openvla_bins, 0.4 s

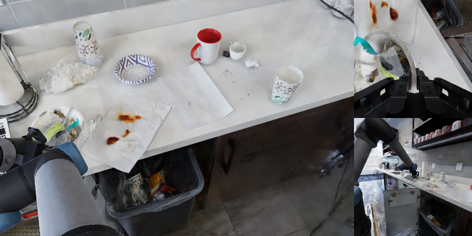R -358 90 784, 17 6 98, -23 97 -2, 7. Camera 759, 0 -61 -80

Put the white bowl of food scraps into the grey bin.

132 127 117 128 128 128 0
